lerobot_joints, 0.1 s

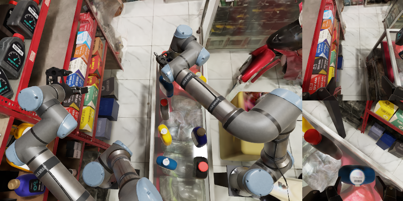R joints -49 -119 -72 -78 110 -87, 547 37 226, -21 27 -94, 78 62 0, 68. L joints -44 -52 -110 -86 69 40, 370 444 435, 49 0 -87, 2 -100 1, 88. Camera 20 2 1246, 34 11 -93, 5 -99 -10
{"right_j1.pos": -48.7, "right_j2.pos": -118.5, "right_j3.pos": -72.3, "right_j4.pos": -78.0, "right_j5.pos": 109.7, "right_j6.pos": -87.2, "right_grip.pos": 78, "left_j1.pos": -44.2, "left_j2.pos": -52.0, "left_j3.pos": -110.5, "left_j4.pos": -86.2, "left_j5.pos": 69.4, "left_j6.pos": 40.5, "left_grip.pos": 100}

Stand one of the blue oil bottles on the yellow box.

{"right_j1.pos": -48.5, "right_j2.pos": -118.8, "right_j3.pos": -73.4, "right_j4.pos": -76.8, "right_j5.pos": 109.8, "right_j6.pos": -87.0, "right_grip.pos": 78, "left_j1.pos": -44.2, "left_j2.pos": -52.0, "left_j3.pos": -110.5, "left_j4.pos": -86.2, "left_j5.pos": 69.4, "left_j6.pos": 40.5, "left_grip.pos": 100}
